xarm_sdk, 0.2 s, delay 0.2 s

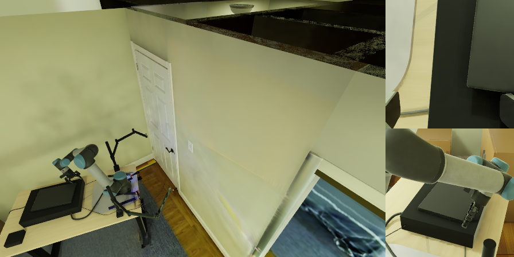R 469 -144 22, -42 31 -85, 91 16 -39, 85. Camera -422 1311 1686, -20 -75 -63, -97 26 0
arm.set_servo_cartesian([469.0, -143.9, 22.4, -155.7, -20.4, 91.2])
arm.set_gripper_position(849)

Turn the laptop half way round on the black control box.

arm.set_servo_cartesian([467.7, -153.0, 32.7, -155.9, -20.5, 91.2])
arm.set_gripper_position(850)
